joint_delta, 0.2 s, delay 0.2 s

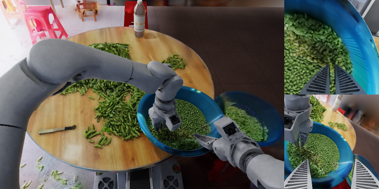R joints -139 -62 65 -168 114 -64 -56, 363 -259 231, 76 2 -65, 34 -86 37, 119. L joints -22 2 122 -88 -24 10 -58, 445 -92 78, 3 -2 -100, -42 91 -3, 13. Camera 37 20 825, 63 -4 -77, -3 -100 3

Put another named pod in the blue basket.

L488507500497496482495502
